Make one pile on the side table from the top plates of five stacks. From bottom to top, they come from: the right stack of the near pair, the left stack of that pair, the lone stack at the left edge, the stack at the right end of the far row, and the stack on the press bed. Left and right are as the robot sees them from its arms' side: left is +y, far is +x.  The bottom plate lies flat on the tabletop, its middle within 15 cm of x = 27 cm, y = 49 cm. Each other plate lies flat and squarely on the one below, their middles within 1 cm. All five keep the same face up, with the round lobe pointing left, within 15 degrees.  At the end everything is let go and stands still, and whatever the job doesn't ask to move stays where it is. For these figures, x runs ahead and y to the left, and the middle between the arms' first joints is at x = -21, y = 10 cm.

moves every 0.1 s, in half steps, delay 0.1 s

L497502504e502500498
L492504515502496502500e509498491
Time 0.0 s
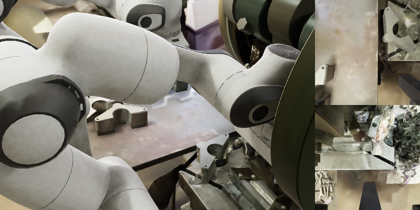C535 R559650404500600501544501410078e455565351 L505651505498600500546501411079e403565452

L481508534501494504500e523496483
L468514554503490508500e538492473
L455522575502486512500e557488468
L442532587500484516500e575486466
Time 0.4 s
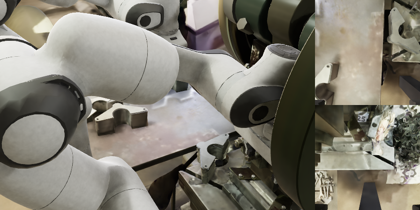C535 R559650404500600501544501410078e455565351 L502651510498600501549502413079e406565450

L430540595497482520500e591482472
L418548598495480522500e603480482
L410550597491480521500e610480495
L402552593487478518500e612480509
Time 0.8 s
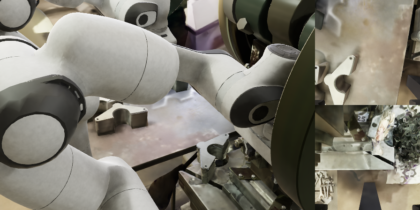C535 R559650404500600501544501410078e455565351 L491655524489599502558508419079e416563444

L399550587486478516500e610480523
L398550579484478514500e604482537
L400550569482478512500e594484549
L405548558481480507500e583484558
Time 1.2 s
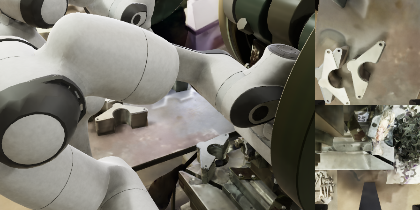C535 R559650404500600501544501410078e455565351 L473661537480598496567511426079e430562443

L413546546479482503500e570486562
L424542536480484501500e558488563
L438538528482486498500e544490561
L457532520486488496500e531492553
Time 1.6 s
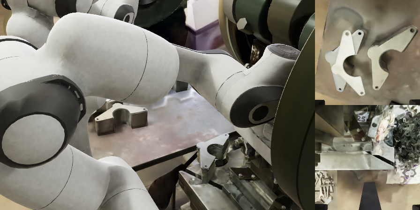C535 R559650404500600501544501410078e455565351 L457667544476596486573509433079e440560448

L478524513489492494500e518494543
L497516508493496495500e510494532
L510512503493500493500
L514510502495500493500
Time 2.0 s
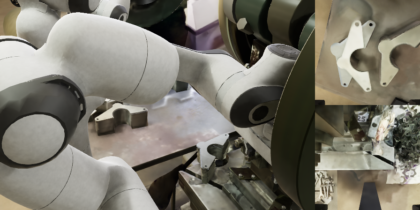C535 R559650404500600501544501410078e455565351 L451669545476595482576507436079e444560452

L514510502495500493500
L514510502495500493500
L514510502495500493500
L512508504495500495500
L508506503
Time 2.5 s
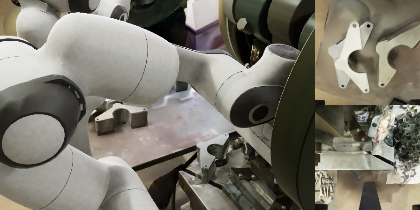C535 R559650404500600501544501410078e455565351 L452670545477596481576506435079e444560453

L504504503
hold
hold
hold
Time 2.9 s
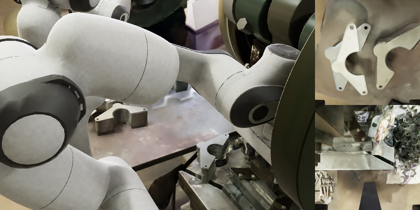C535 R559650404500600501544501410078e455565351 L453671546478595479576503435079e444559455

L498498498
L498498498
L498498498
L498498498
L498498498
L498498498
L498498498
L498498498
L498498498
L498498498
L498498498
L498498498
L498498498
L498498498
L502526488502500500460
L505554478502498500460
L505558478502498500460
L508576475502496500460
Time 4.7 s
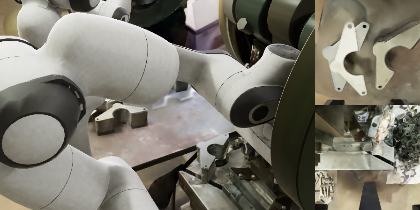C535 R559650404500600501544501410078e455565351 L453673544478595480576504435031e444559456

L511590475502494500480
L515600476500494498500
L515606476498494498500
L515600482498494498500
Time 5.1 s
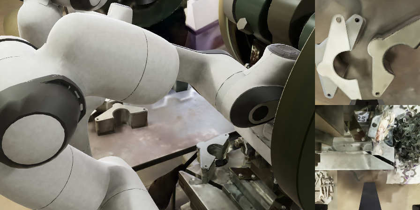C535 R559650404500600501544501410078e455565351 L453683540477596481576505435000e444559459

L512588488
L509566493
L508556499
L506550501
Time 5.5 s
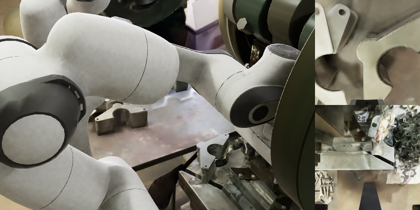C535 R559650404500600501544501410078e455565351 L454693537479596479577503437000e444558468

L506548501
L506544501
L506542499
L506540501
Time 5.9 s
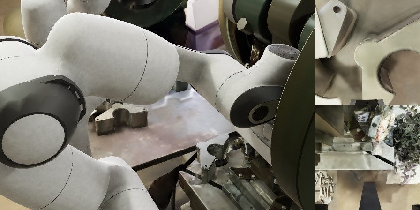C535 R559650404500600501544501410078e455565351 L454697537479596479577503437000e443558474

L506538501
L508538501
L508536499
L508532499
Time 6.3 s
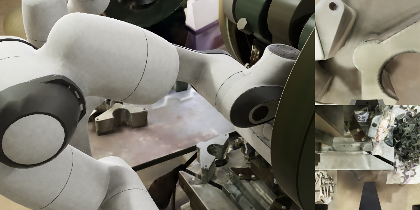C535 R559650404500600501544501410078e455565351 L454700537479595479577504437000e443559477

L508526501
L508522501
L508520503
L510518503
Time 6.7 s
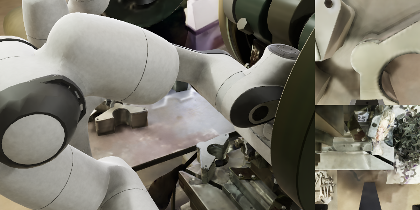C535 R559650404500600501544501410078e455565351 L454701537479595479577503437000e442559480

L510518503
L508518501
L506514501
L504508503
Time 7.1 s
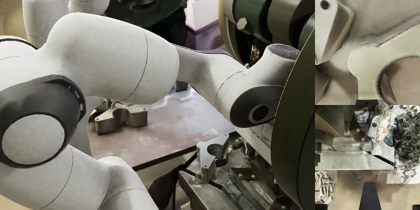C535 R559650404500600501544501410078e455565351 L455703537478596480577504437000e442559482

L501500504
L499496506
L499494506
L498496502
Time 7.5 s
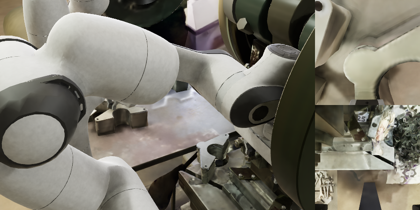C535 R559650404501600501544501410078e455565351 L456704537479596480577503437000e441560484

L496496499
L496496497
L496498497
L496498497
L496498497
L496498497
L496496499
L496496499
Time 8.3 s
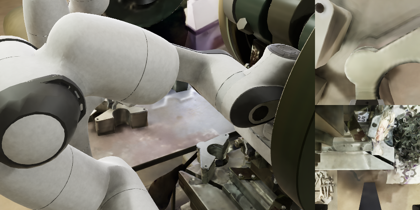C535 R559650404501600501544501410078e455565351 L456704537479596479577503437000e441560484

L498496500
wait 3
L500500502
L500502502
L500504502
L500508502
L500510502
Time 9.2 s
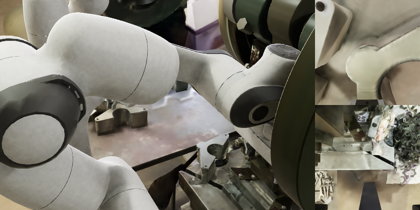C535 R559650404501600501544501410078e455565351 L455704537478595480577504436000e441560484

L502512500
L504512501
L504514499
L504516499
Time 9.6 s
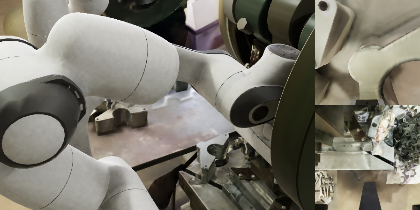C535 R559650404501600501544501410078e455565351 L455704537477595480577505436000e441560484

L504516499
L506518499
L506518499
L506520497
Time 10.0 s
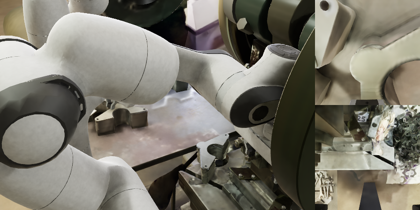C535 R559650404501600501544501410078e455565351 L454704537476595481576506436000e441560484

L508522497
L508522497
L508524497499498496500
L508522497499498494500
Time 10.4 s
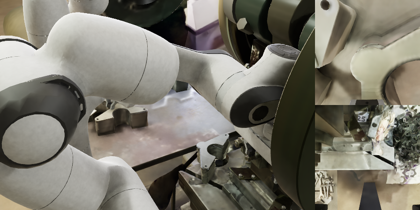C535 R559650404501600501544501410078e455565351 L454704537476595481576507436000e441560484

L508522497497496494500
L510522497497496494500
L510520497497496494500
L508518499499496494500
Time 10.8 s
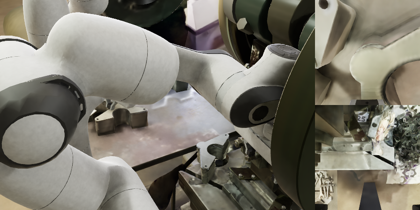C535 R559650404501600501544501410078e455565351 L454705537476595481576506436000e441560485

L506514499
L504508503
L500500500500500500500
hold
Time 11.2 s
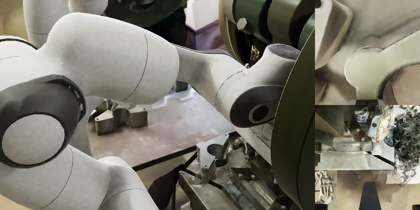C535 R559650404501600501544501410078e455565351 L455706537478596480577505437000e440560487

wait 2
L502494500
L506490503498500498500
L506488503
L506484503
L506484503
L506486501
L504486501498500498536
L504486501498500498536
L504488501498502500529
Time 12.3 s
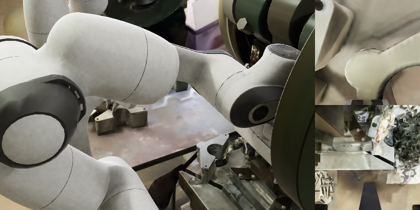C535 R559650404501600501544501410078e455565351 L455706537479596480578504437018e440560487

L502490500500502502507
L500492498
L500494498
L501498496
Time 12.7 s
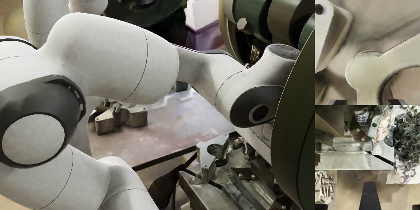C535 R559650404501600501544501410078e455565351 L455705538479596479577503437036e440560487

L499502496
L499504496
L499504496
L499506496
L499506496
L498508498
L498508498
L498508498
L498508498
L498508498
L498508498
L501508496
L501508496
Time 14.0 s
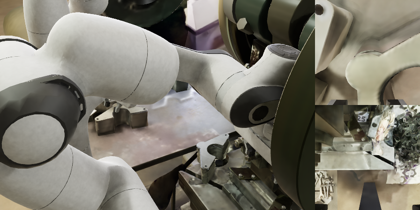C535 R559650404501600501544501410078e455565351 L455705538478595480577504436036e440560487

L503508496
L502506498
hold
hold
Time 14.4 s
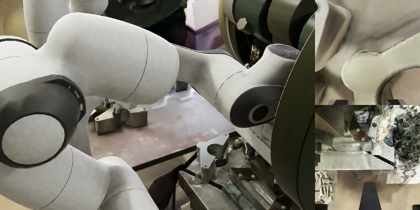C535 R559650404501600501544501410078e455565351 L456706537478595480577504436036e440560488

hold
L498498502
L498498502
L498498502
L498498502
L498498502
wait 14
L498496502
L498496502
L498496502
hold
hold
hold
hold
hold
hold
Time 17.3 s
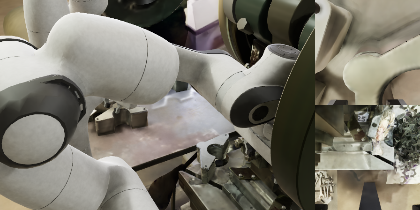C535 R559650404501600501544501410078e455565351 L455706538478596480577504437036e440560488

hold
hold
L501500496
L501500496498498500495
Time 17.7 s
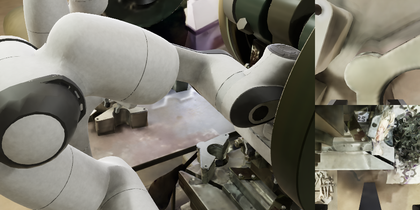C535 R559650404501600501544501410078e455565351 L455706538478596480577504436036e440560488

L501500496498498500495
L501500496498498500490
L501500496498498500490
L500500498498498498495
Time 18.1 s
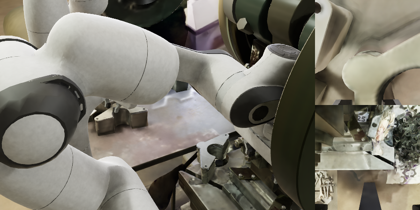C535 R559650404501600501544501410078e455565351 L455706538478595480577504436026e440560488

L502500498500500498490
L500500498500500500495
L500500498500500500495
L500500498500500500495
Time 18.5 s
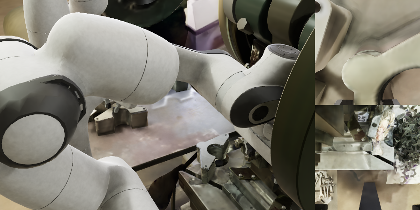C535 R559650404501600501544501410078e455565351 L455706538479596479577504437025e440560488

L500500498500500500505
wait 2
L500486500
L502470500
L529462506
L559458512502500502500
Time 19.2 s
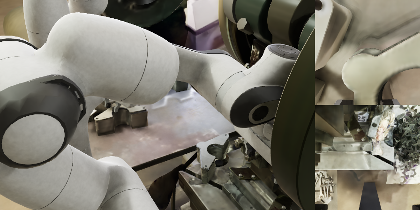C535 R559650404501600501544501410078e455565351 L455705537480595478578502437025e440560487

L574462516
L592474521502498502500
L599486526
L605498527500492500500
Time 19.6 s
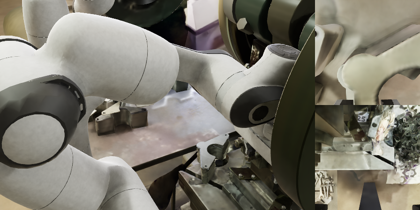C535 R559650404501600501544501410078e455565351 L464700539479596479577503436025e443559482

L614508526496490499500
L617516526494490497500
L619522527492490497500
L619526531492490497500
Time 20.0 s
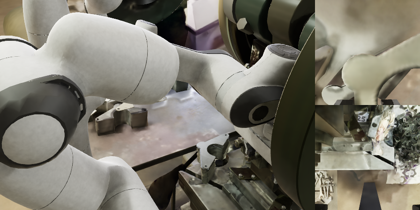C535 R559650404501600501544501410078e455565351 L477697541479596481578505438025e444560485

L619528533492490499500
L614528534492492501500
L614528534494492501500
L614528536494492501500
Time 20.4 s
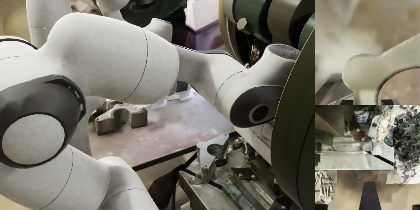C535 R559650404501600501544501410078e455565351 L492697544482596478580501440025e445563494

L614528536496492501500
L612530538496492501500
L612532540497492504500
L607536541497492504500
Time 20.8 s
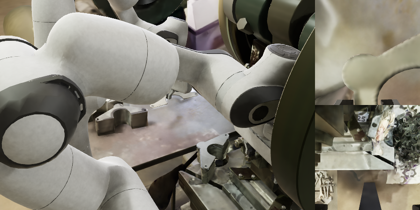C535 R559650404501600501544501410078e455565351 L507698546484596476581499442025e448567504

L599558540497492504500
L590578539497492504500
L578592537499492506500
L556600532499492506500
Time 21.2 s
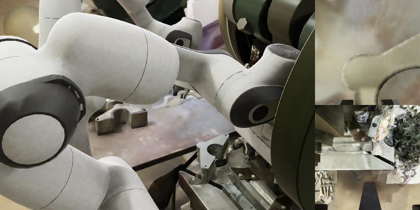C535 R559650404501600501544501410078e455565351 L520701549485595474582498443025e452573512

L539598528499494506500
L525590526501494504500
L517572525504494503500
L515562522506494503500
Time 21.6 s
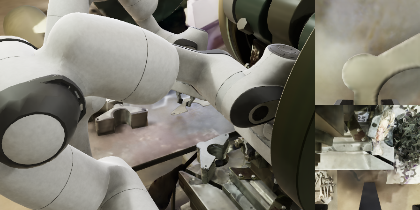C535 R559650404501600501544501410078e455565351 L525710550484594471583497444025e457581520

L513556520506496503500
L513552520508496503500
L514550518508496503500
L514550518506496503500
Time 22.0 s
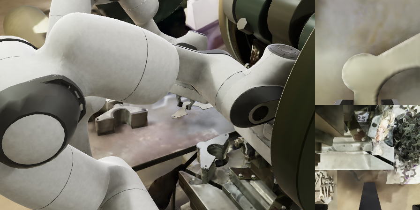C535 R559650404501600501544501410078e455565351 L525714550484594471583497444025e458583523

L514552518506496503500
L514550518506496503500
L514550518506496503500
L514548516506494503500
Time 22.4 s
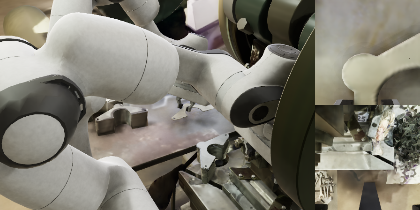C535 R559650404501600501544501410078e455565351 L525716551483594471583497444025e458585524

L512544516508494503500
L512540518508496503500
L512538518508496503500
L512536518506496503500
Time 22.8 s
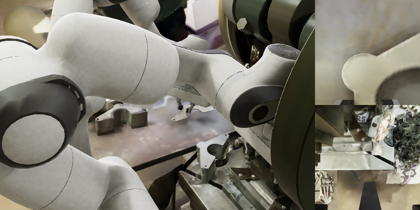C535 R559650404501600501544501410078e455565351 L525717551483594471583497444025e459586524

L512536516506496501500
L510534514504496501500
L507528507
L504518503
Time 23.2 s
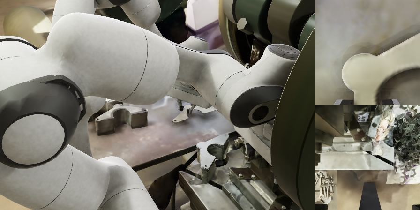C535 R559650404501600501544501410078e455565351 L526720552484595473584499445025e459588526

L502506500
L500496500
L498490500
L496490499
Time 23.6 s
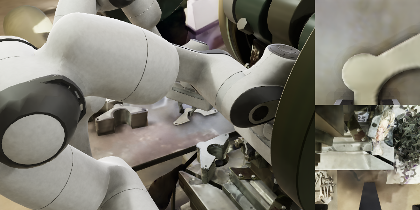C535 R559650404501600501544501410078e455565351 L527723553484595473584499446025e460591528

L496490499
L494490497
L494490497
L494490497
L494492497
L494492497
L495496495
